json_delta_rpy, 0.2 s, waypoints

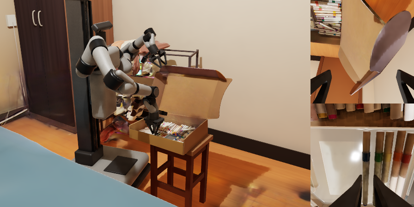R 328 -63 33, 1 3 -100, 96 -27 0, 15. L 279 236 358, 57 -3 -82, 4 100 -1, 89. Camera 894 -1666 829, -31 89 -34, 94 33 0

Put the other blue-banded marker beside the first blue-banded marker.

{"right": {"position": {"x": 13.0, "y": -4.2, "z": 15.0}, "rotation": {"roll": 0.0, "pitch": 0.7, "yaw": -0.3}, "grip": 0.16}}
